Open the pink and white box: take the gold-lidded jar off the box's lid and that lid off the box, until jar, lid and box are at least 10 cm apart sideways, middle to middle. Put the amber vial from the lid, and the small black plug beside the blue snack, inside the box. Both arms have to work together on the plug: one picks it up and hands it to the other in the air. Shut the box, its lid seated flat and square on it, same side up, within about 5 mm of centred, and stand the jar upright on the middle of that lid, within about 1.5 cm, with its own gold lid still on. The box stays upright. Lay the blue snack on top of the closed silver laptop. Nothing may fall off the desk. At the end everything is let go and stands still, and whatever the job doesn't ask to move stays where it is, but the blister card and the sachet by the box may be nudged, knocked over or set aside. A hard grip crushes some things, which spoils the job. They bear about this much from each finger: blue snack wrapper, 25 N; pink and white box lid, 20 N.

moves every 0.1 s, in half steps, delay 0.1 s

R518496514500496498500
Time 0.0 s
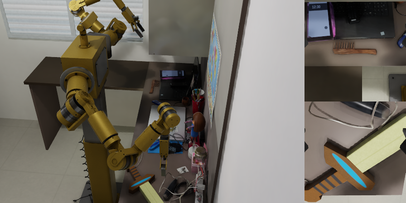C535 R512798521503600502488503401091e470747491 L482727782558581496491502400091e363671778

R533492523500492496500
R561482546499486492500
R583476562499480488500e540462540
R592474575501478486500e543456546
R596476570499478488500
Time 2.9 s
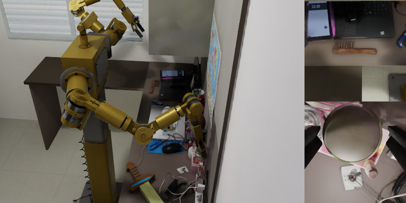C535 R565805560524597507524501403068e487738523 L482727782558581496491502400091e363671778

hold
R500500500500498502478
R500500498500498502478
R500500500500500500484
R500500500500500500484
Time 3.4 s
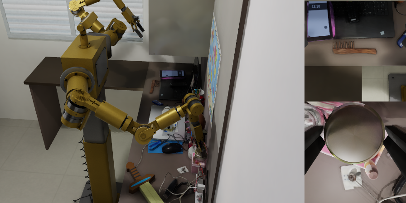C535 R565806560524597507525501403062e487738524 L482727782558581496491502400091e363671778

R500500500500500500484
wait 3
R500476502
R498454504
R481434508
R461428512
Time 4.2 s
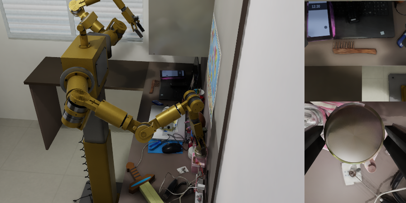C535 R563800560523597506524501403062e488737523 L482727782558581496491502400091e363671778

R425462514
R393496513
R386542506
R396566505
R404588504
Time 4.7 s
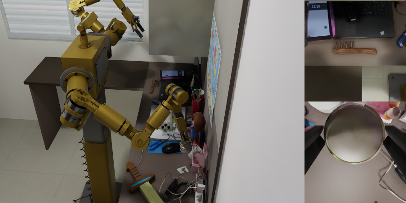C535 R538799565525597507524501403062e482746516 L482727782558581496491502400091e363671778

R414600503
R426600502
R436594501
R460572500
R482556498
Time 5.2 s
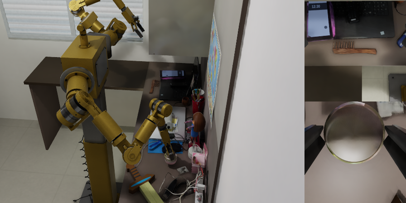C535 R522820566524597507525501403063e471761510 L482727782558581496491502400091e363671778

R494528499
R494510499
hold
hold
R500500500500500500514
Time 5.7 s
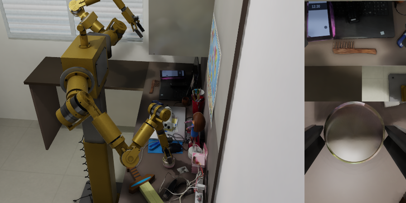C535 R520825566523597507525501403063e468764509 L482727782558581496491502400091e363671778

R500498500500500500508
R500500500500500500506
hold
hold
hold
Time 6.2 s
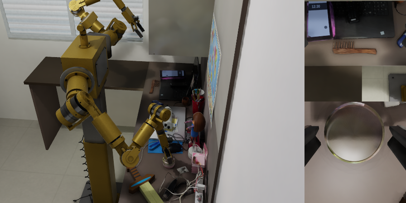C535 R520825566523597507525501403070e469763509 L482727782558581496491502400091e363671778

R496476498
R490454497
R523426488500512502486
R554410478500524504486
R586408475500532504475
R600416471500534504485
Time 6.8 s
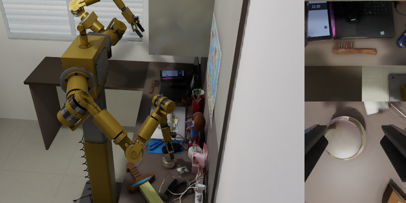C535 R526810561521598503513501401054e476755512 L482727782558581496491502400091e363671778

R603436467500528504484
R605452463500524502493
R583468469500518502493
R560478480502510502500
R529490491
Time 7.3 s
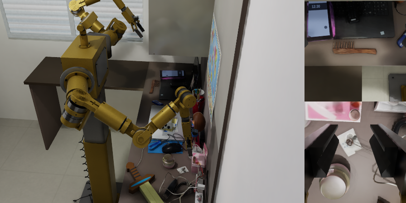C535 R550798552518598499491500400033e486739520 L482727782558581496491502400091e363671778

R508494497
hold
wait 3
R502514502
R504530504
R504544504
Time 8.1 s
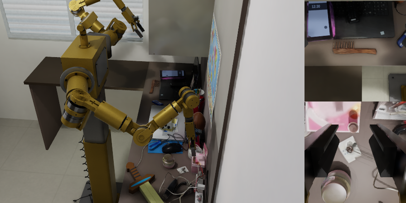C535 R553798551518598499490501401033e487738521 L482727782558581496491502400091e363671778

R504552504
R504548502
R502540500
R500522500
R498508500
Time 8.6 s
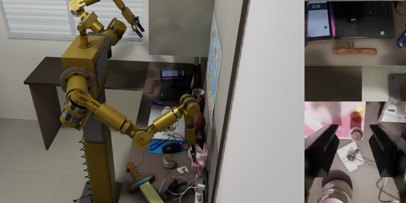C535 R555808552518598500490501401033e485742521 L482727782558581496491502400091e363671778

hold
hold
R500502500498500500467
R500502500498500500467
R500500502500500498479
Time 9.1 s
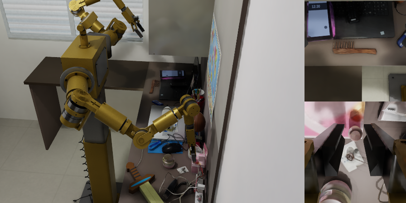C535 R554809552518598499490501401015e485743521 L482727782558581496491502400091e363671778

R500500500500500500492
R500502498500500500492
R500500500500500500492
hold
R492482505
R485464508
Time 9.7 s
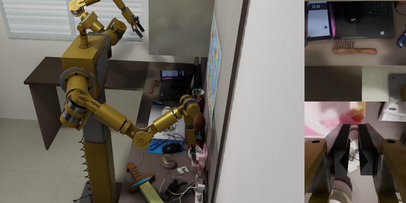C535 R554809552518598499490501401008e485743522 L482727782558581496491502400091e363671778

R455480531
R427506554
R435548573
R457572585
R473586567
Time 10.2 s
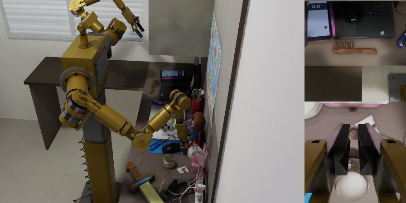C535 R541813566518598499489501401008e482750524 L482727782558581496491502400091e363671778

R484590544
R490572517
R490550505
R496526498
R496510498
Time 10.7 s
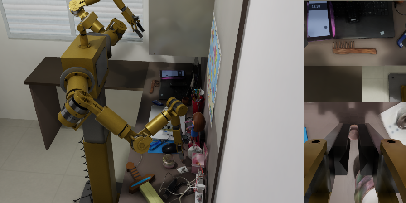C535 R540827572518598499490501401008e478758529 L482727782558581496491502400091e363671778

hold
hold
R500500500500500500519
R500500500500500500519
R500498500500500500516
hold
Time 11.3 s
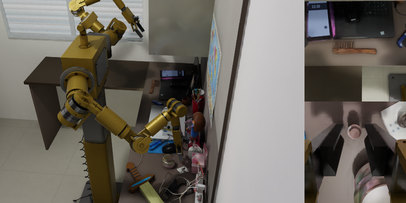C535 R539828572518598499490501401024e478758529 L482727782558581496491502400091e363671778

hold
hold
R496474502
R490450501
R502432496496482498508
R511426487490466499508
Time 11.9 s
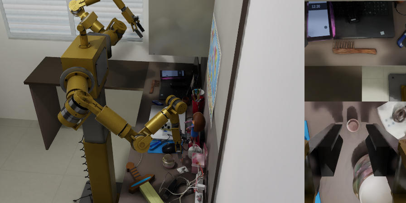C535 R538822572517598499493500400026e480755529 L482727782558581496491502400091e363671778

R524444479484454502516
R532464479482446502512
R530474477482444502518
R530474477482444502512
R532478475484446500516
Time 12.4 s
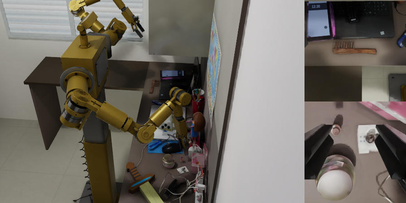C535 R543811567518598492540485410048e485744528 L482727782558581496491502400091e363671778

R532482475486446499510
R529490473486444497513
R529492473487444495508
R529496473489444495511
R529500471491444495507
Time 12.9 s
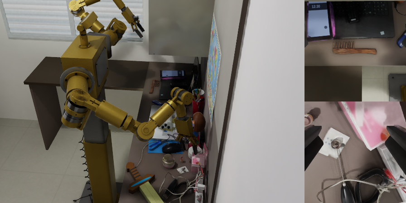C535 R551809562524597491580475446067e486739522 L482727782558581496491502400091e363671778

R529502469491446495510
R527504467489448495507
R524526477494468497506
R521546486498488498500
R507534493
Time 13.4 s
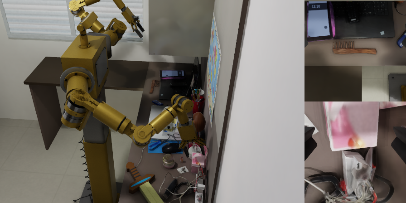C535 R558811556532595496594468485077e484738512 L482727782558581496491502400091e363671778

R500512498
hold
hold
R504514498
R508528497
R506536495
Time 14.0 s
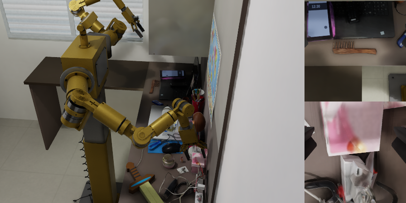C535 R560816556532595497594468486078e483740512 L482727782558581496491502400091e363671778

R506536497
R502522498
R498506500
hold
hold
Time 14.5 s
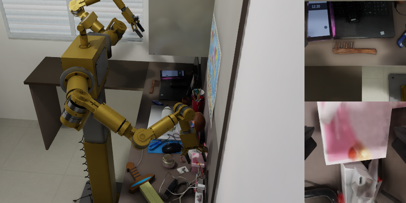C535 R561821555532595496594468486078e482743513 L482727782558581496491502400091e363671778

R502504500
R504506502
R502508502
R500510502
R498512500
R498512500
R500506500
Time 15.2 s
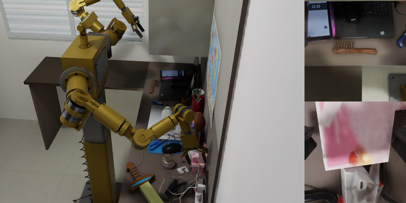C535 R561823555532595497594468486078e482744513 L482727782558581496491502400091e363671778

hold
hold
hold
R500500500500500500495
R500500500500500500495
R500500500500500500495
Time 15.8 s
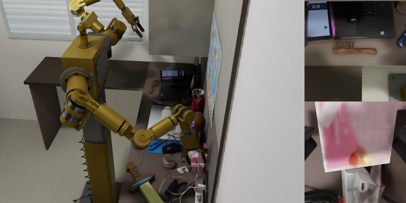C535 R561824555532595496594468486074e482744513 L482727782558581496491502400091e363671778

R500500500500500500493
R500500500500500500493
R500500500500500500493
R500500500500500500493
R500500500500500500495
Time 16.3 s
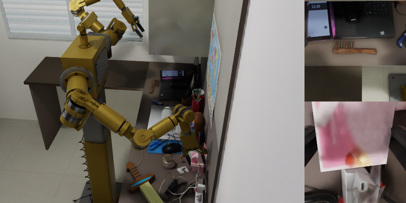C535 R561824555532595496594468486069e482744513 L482727782558581496491502400091e363671778

R500500500500500500495
R498500500500500500507
hold
hold
hold
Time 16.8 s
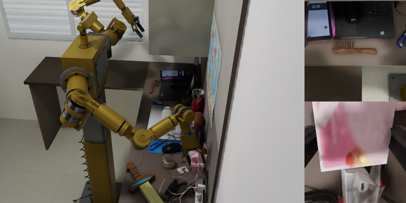C535 R561824555532595497594468486069e482744513 L482727782558581496491502400091e363671778

R486480503
R475460509
R440452520
R409450532
R401464555
R405476574
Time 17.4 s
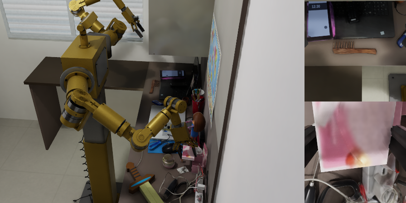C535 R546814561532595496594468485069e482743511 L482727782558581496491502400091e363671778

R405482592
R408484600
R411492606
R413496610500494500500
R418506615500492500500
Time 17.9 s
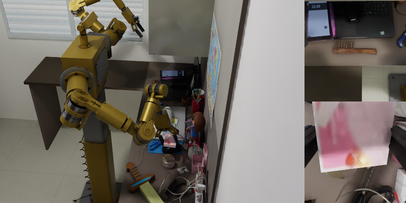C535 R520811586531595495594468486069e483747529 L482727782558581496491502400091e363671778

R422512619502492500500
R426524620502492500500
R432530622500492500500
R434536622500492502500
R435536624500492502500
